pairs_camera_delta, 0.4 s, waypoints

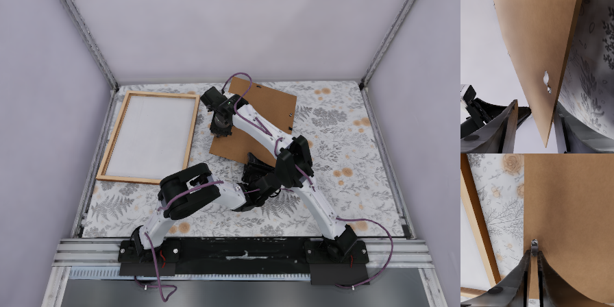R -44 -77 1044, -11 7 99, 96 25 9, 7. L 75 23 1021, 13 -63 77, -25 73 64, 38. Camera 959, -2 -49 -87

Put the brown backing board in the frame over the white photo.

R: position x=+0 y=+0 z=+1 rotation rx=-0.1 ry=-0.1 rz=+0.4 grip=-1 | L: position x=-2 y=-3 z=-6 rotation rx=+6.2 ry=+7.5 rz=-3.0 grip=-35
